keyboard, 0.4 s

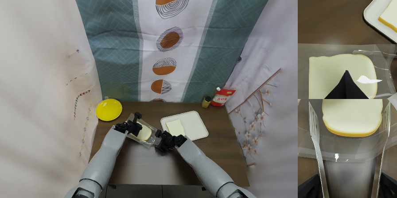R 74 981 358, -57 76 31, 47 0 88, 85. L -52 919 439, 51 73 46, 77 -15 -62, 0. Base. Camera 1003, 0 81 59, 100 -1 0

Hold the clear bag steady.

R> a1 r1 w1
